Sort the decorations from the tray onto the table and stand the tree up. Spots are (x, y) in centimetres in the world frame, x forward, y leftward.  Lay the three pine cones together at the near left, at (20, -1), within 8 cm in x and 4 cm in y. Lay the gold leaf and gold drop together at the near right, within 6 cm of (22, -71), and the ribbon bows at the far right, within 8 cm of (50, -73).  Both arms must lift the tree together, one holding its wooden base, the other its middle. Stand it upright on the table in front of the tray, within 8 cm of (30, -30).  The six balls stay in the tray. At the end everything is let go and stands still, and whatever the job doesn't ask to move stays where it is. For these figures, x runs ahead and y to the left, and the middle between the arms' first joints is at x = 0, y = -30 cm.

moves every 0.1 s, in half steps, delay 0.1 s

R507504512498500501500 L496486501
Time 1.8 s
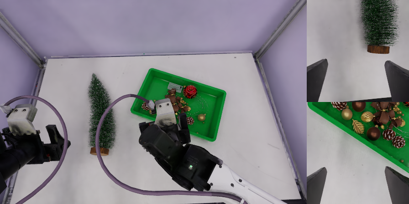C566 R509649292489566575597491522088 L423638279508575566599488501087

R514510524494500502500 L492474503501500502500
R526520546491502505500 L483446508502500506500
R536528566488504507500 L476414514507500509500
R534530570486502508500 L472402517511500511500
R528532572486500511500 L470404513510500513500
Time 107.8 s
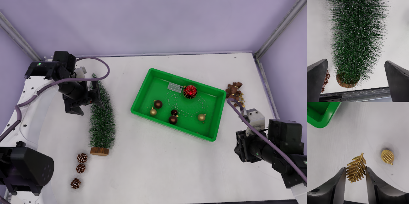C566 R580663279488587547597500524029 L439664317519598510595479525087

R559498461503522500490 L502504499
R551506465503516500490
R547516466503514500490
R559526461501518502490
R557540475506514501490
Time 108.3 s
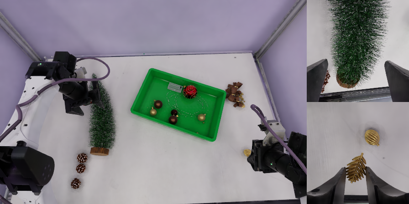C566 R592668270497589546600500505029 L439665317519598509595480525087

R543552497509502498490
R531552511512494499490
R526548520512492499490
R524536527513494497490
R521528530515494496490
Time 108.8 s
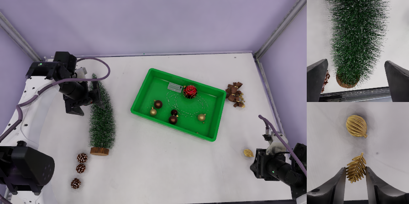C566 R599680265499590544600502499029 L439665317519598509595480525087

R519520528515494496490
R520514525515496496490
R517508522512496496490
R513506520510496497490
R509506518509496498490
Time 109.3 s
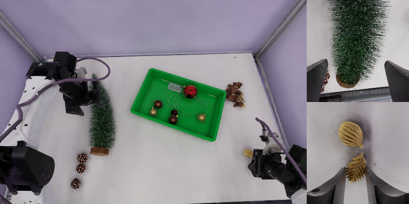C566 R601687267499589546600501500029 L439665317519598509595480525087

R510508515509498498490
R507508512507498499490
R507504512509498498490
R508498514509498498490
R506496511507498499490
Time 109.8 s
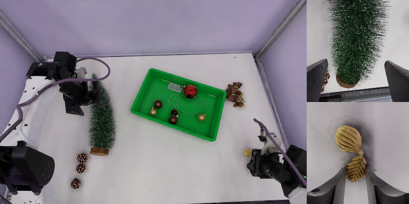C566 R601689268500588547600500501029 L439665317519598509595480525087

R503496508
R505496506
R505496506
R504496505
R504496505
R504496505
R504496505
R504496505
R502496506
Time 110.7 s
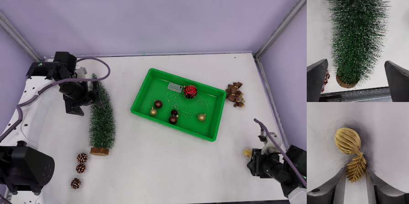C566 R601689268500588548600500501029 L439665317519598509595480525087

R502496506
R501496504
R501496504
R501498504
R502498503
R501498504
R501496502
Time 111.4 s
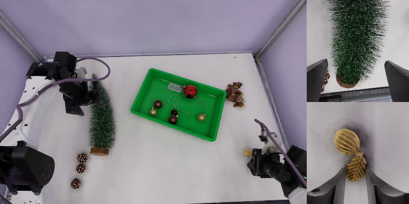C566 R602689268499587549600500501029 L439665317519598509595480525087

R501496502
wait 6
R500498503500500500514
R500498503500500500513
R500498503500500500512
hold
hold
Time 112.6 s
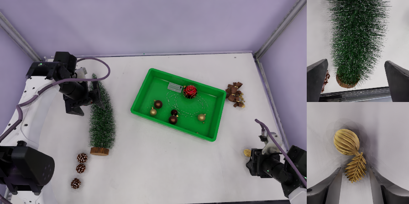C566 R602689268499587549600500501040 L439665317519598509595480525087

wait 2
R500482500
R498466497
R497426492
R495392491
R477372487
R457376478
R425418473492502509500
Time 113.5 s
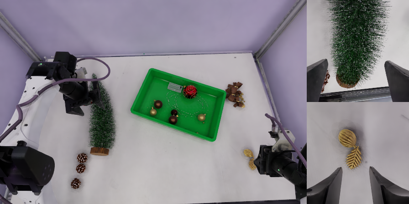C566 R602673270501585553600498502040 L439665317519598509595480525087

R408454473489504511500
R407480476489508511500
R414488484492514509500
R422488495497518505500
R424488504500520503500
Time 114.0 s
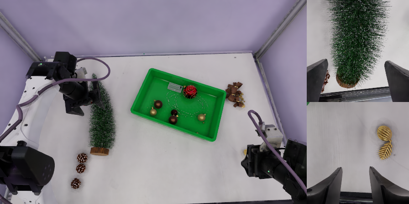C566 R583664268492586550600504509040 L439665317519598509595480525087

R455490505501522502500
R457488511503524500500
R452486517504524502500
R430486522507518502500
R449484522508516501500
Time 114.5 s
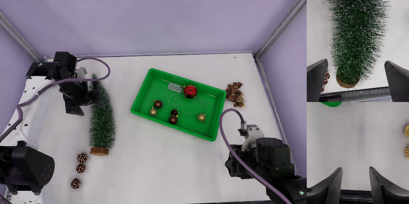C566 R568664267490587548599507507040 L439665317519598509595480525087

R453482527511520501500
R448478534512522503500
R427476537514520504500
R444478532514516504500
R446478535515518503500
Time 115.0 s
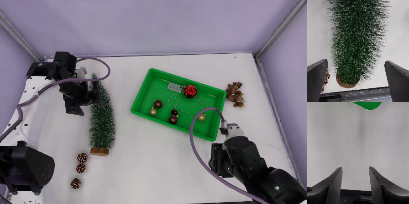C566 R554664268489588546599509507040 L439665317519598509595480525087

R442478536517520505500
R423478538517518505500
R439480533515514506500
R440478534515516506500
R437476537515518506500
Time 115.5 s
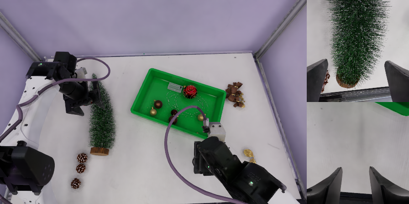C566 R541664269488587547599511505040 L439665317519598509595480525087

R418474539517516505500
R436478532515512506500
R439478533515514506500
R438478534516516508500
R416476536516514508500
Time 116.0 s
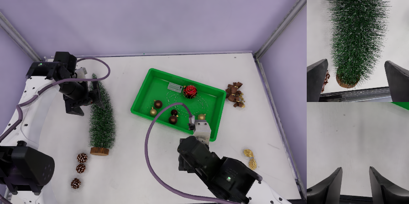C566 R528663272487586549599514502040 L439665317519598509595480525087

R435482528515510506500
R437480529515512506500
R434478532515514506500
R415476534515512506500
R434482526514510504500
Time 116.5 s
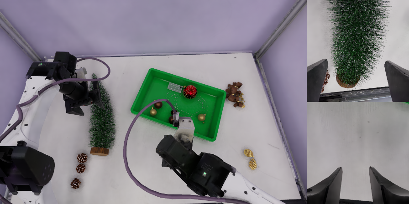C566 R514663274485585551599517501040 L439665317519598509595480525087

R439482525514512504500
R437480529515512506500
R416476533515512506500
R440484524514510504500
R442486523511510504500
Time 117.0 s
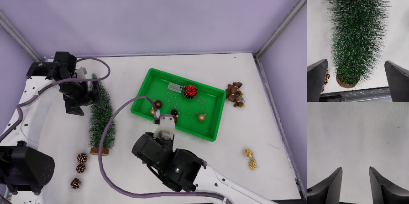C566 R499662277482583553598521500040 L439665317519598509595480525087

R439484523511512504500
R418478529512512506500
R439484520512510503500
R447490516510510500515
R446488519510510500515
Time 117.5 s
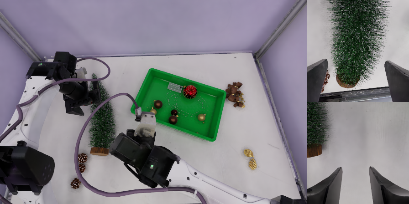C566 R484662279479582554597525499042 L439665317519598509595480525087

R424482527512510503511
R446488519511508501500
R449498510512508499517
R447500506509510498517
R435496511511510501511
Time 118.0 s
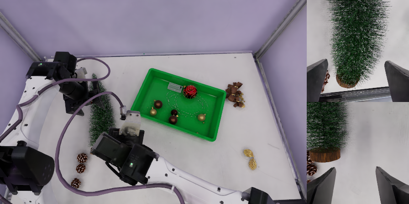C566 R471661281477580555596528499065 L439665317519598509595480525087

R436506502510510500517
R456514496509510495516
R468512498509510495512
R477508500509510495500
R484504502509510495500
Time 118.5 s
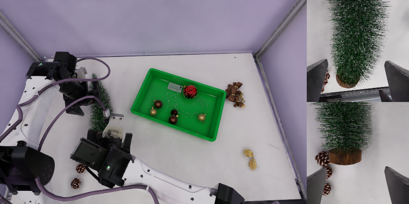C566 R458664279476579556595530499087 L439665317519598509595480525087

R492496506509508495500
R497498505509508495500
R498500504509508495500
R494500502510508497500
R491502502510508497500
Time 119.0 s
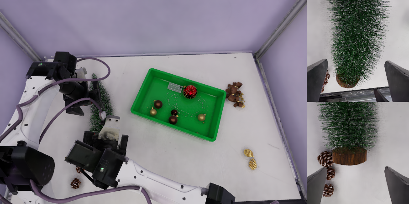C566 R455666278476580556595530498087 L439665317519598509595480525087

R490502500510506497500
R495498504510506497500
R501496507510506497500
R503492510510508497500
R504490512510508497500
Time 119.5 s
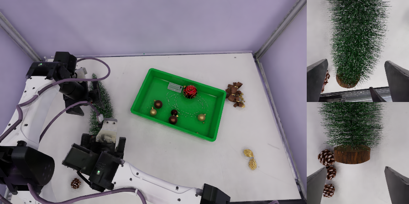C566 R453668277476580556595530498087 L439665317519598509595480525087

R503492510510508497500
R505492509510506497500
R507492509509506495500
R507492509509506495500
R507492509509506495500
R506492511510506497500
R505492509510506497500
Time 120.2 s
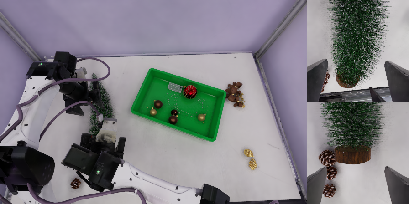C566 R453668277477580556595530497087 L439665317519598509595480525087

R503494508510506497500
R503494508508506497500
R502494506508506497500
R503496508508504497500
R505496506508504497500
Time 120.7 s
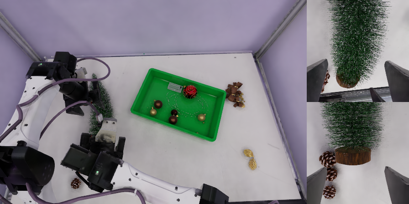C566 R453668277477579557596529497087 L439665317519598509595480525087

R507496505508504497500
R507496505508504497500
R507496505508504497500
R507498505506504498500
R507498505506504498500
R505498503506504498500
R505498503506504498500
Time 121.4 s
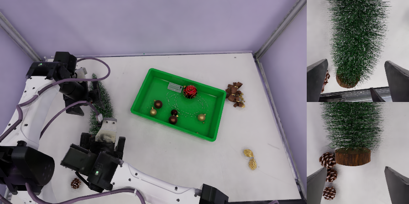C566 R453667278478578558596529497087 L439665317519598509595480525087

R504498502
R504498502
R505498503
R505500503
R505500503
R505500503
R505500503
R505500503
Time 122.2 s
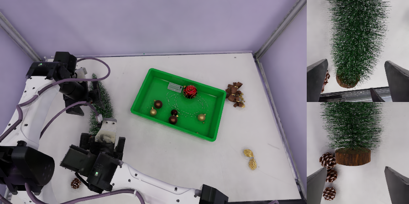C566 R453667278478578559596529497087 L439665317519598509595480525087

R504500502
hold
hold
hold
hold
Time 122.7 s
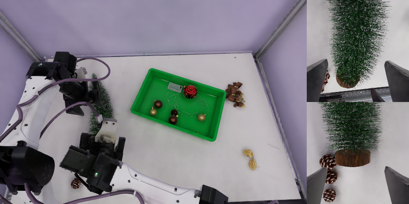C566 R453667278479577560596529496087 L439665317519598509595480525087

hold
hold
hold
hold
hold
hold
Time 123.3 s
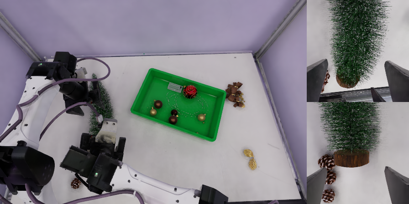C566 R453668278480577560596528496087 L439665317519598509595480525087

hold
R497512502500500503500
R494526505499500506500
R483546508501500507500 L503510500502500499500
R467550513501500512500 L504522502
R454550516503500513500 L511540504502500496500
R448562515500500510500 L515546509503500495500
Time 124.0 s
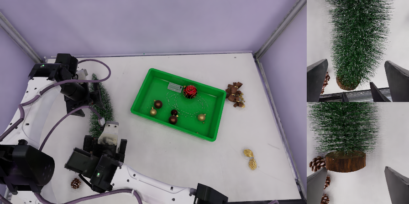C566 R453674278480577560596528496087 L439668317519598508595480525087

R460568511 L518552516506500495500
R468552508 L520550520506500495500
R472524507501498507500 L520540520506500495500
R475500507500498510500 L518536516506500495500
R477492506500498510500 L514534512503500495500
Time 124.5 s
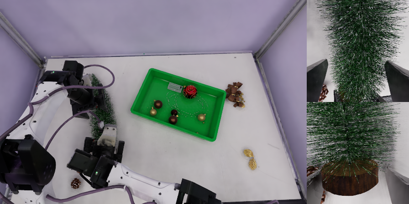C566 R449685279480577560596528496087 L440677318519598509595480525087

R481496505501498507500 L512532509
R484496502 L512526509
R485498504 L512524506
R487498503 L512522503
R487498503 L513522500
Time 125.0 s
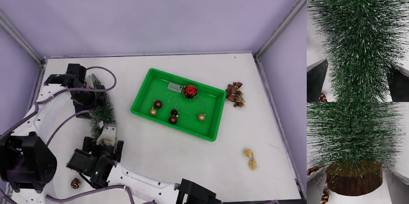C566 R448685279479576561595530496087 L441682319519598510595479525087

R487498503 L512524499
R487498503 L510522500
R487498503 L509516498
R487498503 L507510499
R487498503 L509506498
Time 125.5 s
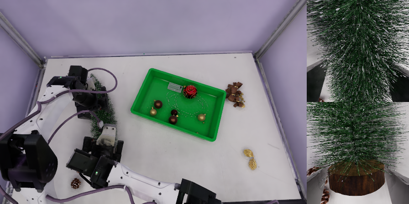C566 R448685279479576561595530496087 L441685319520597511595478524087

R487498503 L508506497
R487498503 L508506497
R488498501 L508506497
R491498502 L508504497
R494498499 L508504497
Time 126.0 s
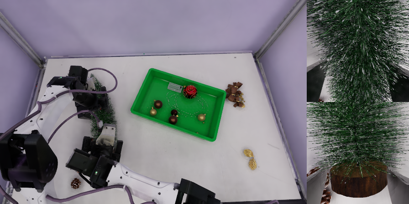C566 R447685280478576561595531496087 L441685319520597511595478524087

R494498499 L508504497
R497498500 L508504497
L508504497
L508504497
L506502498
hold
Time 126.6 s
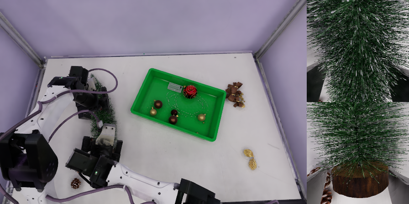C566 R447685280478576561595531496087 L442686319520597510594478525087

hold
hold
hold
hold
hold
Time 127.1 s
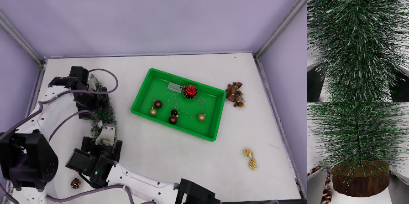C566 R447685279477576560595532496087 L442686319521597510594477525087

R500498503500500500460 L500500500500500500460
R500498503500500500460 L498500501500500500460
R498500501500500500460 L500500500500500500460
R501500502500502500460 L497500500501500502460
R501500502500502500460 L497500500501500502460
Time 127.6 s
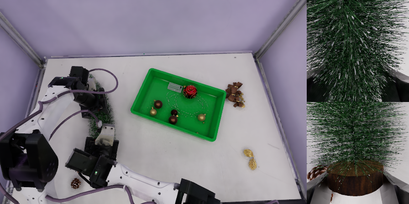C566 R446685279476576560595532497063 L443686319521597510594477525062

R501500502500502500460 L497500500500500503460
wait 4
R504492502502500499490 L500488500501500502490
R507484502504500499490 L503478500
R522460505509500498490 L518448504508500501490
R535438508513502500490 L531418507511500501490
R554412514517502499490 L549384510517500502490
R569388520523502500490 L561354516523498500490
R579394522532498498490 L565348518533492500490
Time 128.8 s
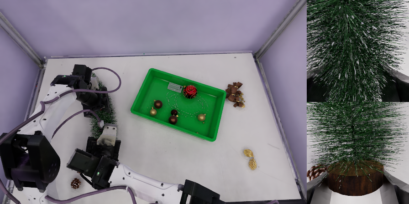C566 R450681279477575562595532496063 L447682319522597510595476522062

R581412523540494499490 L564354516540488499490
R564436521538494500490 L547382514536488500490
R564454523541494501490 L547398514540488499490
R567466524543494499490 L548410513543486499490
R562474520538496500490 L540424509537486499490
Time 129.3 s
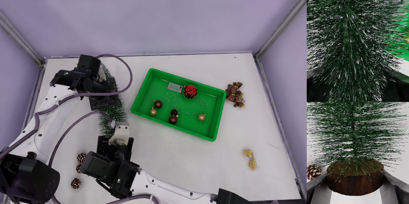C566 R463671282476564573595531504063 L459664321522594527594473519062

R569466522543496499490 L551410510544488498490
R571464526548496500490 L556400510549486497490
R560468521541496501490 L545414508542486498490
R570468524544496501490 L555412508546486497490
R576472529548496500490 L559414507550484496490
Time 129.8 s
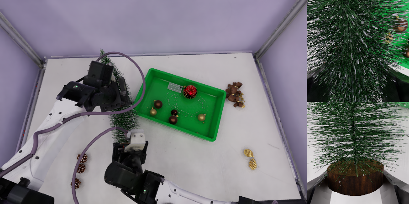C566 R475671283472548583594530514063 L470656320520587545594470515062

R563476522540496499490 L545430505541484493490
R570478524544498501490 L554428504545486495490
R573480529548498503490 L557428504548484493490
R566484522540496502490 L548440500541484493490
R567492521540498502490 L553450499543486494490
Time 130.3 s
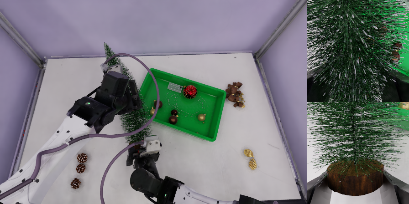C566 R487674285469530590593527524063 L481652318517577562594469512062

R564500526541498503490 L548458500543484494490
R550500519537498504490 L534468498536486494490
R538502513528498503490 L526478500526488495490
R526494513522498503490 L512478506522490493490
R519486511518498501526 L502474506517490492490
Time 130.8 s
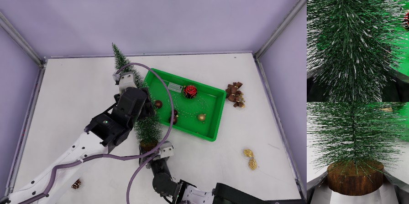C566 R496679287468516593593524528063 L490653317516566574594468509062

R514482504516496500526 L500474503515490493490
R510476503511498501524 L497468502511492494490
R510482500507498502500 L496462508513492494490
R513492497 L490456513513492494490
R513496497 L490458513513492494490
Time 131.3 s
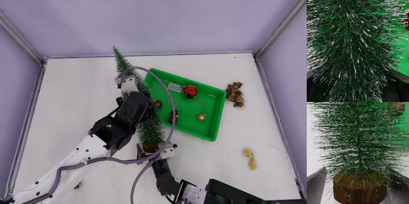C566 R496678288467511594593522530087 L491655316515565574594467510062

R513496497 L490456513513494494490
R513496497 L490456513515494496490
R513498497 L490458513515494496490
R514496482 L492452506520494497490
R515494468500498497500 L494446499526494497490
R519492440499496496500 L498434484540498496490
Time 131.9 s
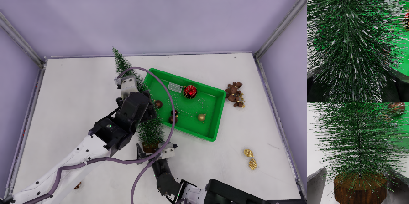C566 R496678288467510594593522530087 L491656315514565574594468510062

R523486416498496494500 L503414475553500494490
R543478413493496488500 L503402472562504492490
R567476424489500483500 L506402475563504493490
R574488452488506481500 L502410493556500494490
R588502466485506474500 L499416496553500494490
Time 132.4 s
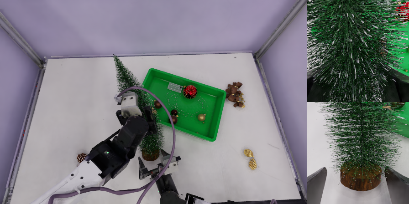C566 R499672275464513592592519533087 L493653305519551584594467498062

R599520471479504463500 L498418491553500494490
R605530471476502460500 L493424488551498493490
R606518470480500465500 L492426483551500493490
R608524466480496465500 L491430482549500492490
R611532463482492464500 L490434480549500492490
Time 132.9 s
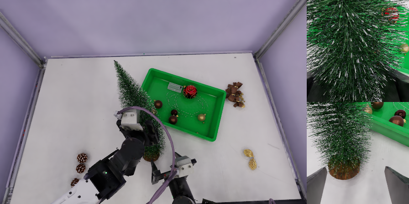C566 R512665272467523592594513530087 L495650299525533591594468486062

R607522462485488468500 L489436476549500492490
R603516460491484472500 L487440474548500493490
R595518459492482473500 L485446474545500493490
R581526464493484472500 L482450468548502490490
R565536469492484471500 L482454464548504490490
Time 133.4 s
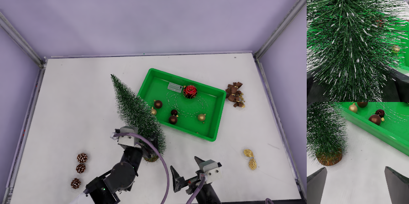C566 R528657266463525589593512535087 L495648292531512594592470474062

R547550476491488469500 L481456472542502492490
R532556482492490471500 L483460478537500492490
R521552488493494478500 L483462485532498492490
R514542492495496484500 L484472490527498492490
R511536494496496488500 L486478496521496494490
